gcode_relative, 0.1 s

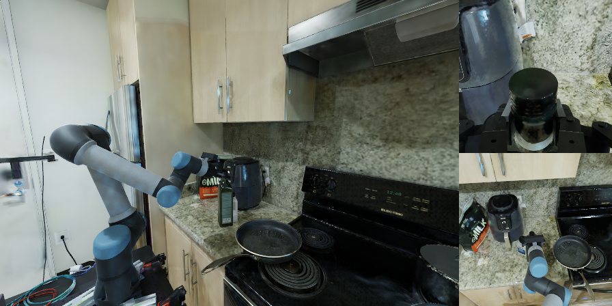R 520 0 301, 90 9 -43, 10 -100 0, 27. Camera -30 -754 568, 60 78 -15, 79 -61 -1

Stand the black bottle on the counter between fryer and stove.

G91 G1 X23.6 Y-9.0 Z0.0 A0.0 B0.0 C-1.4 S0.0
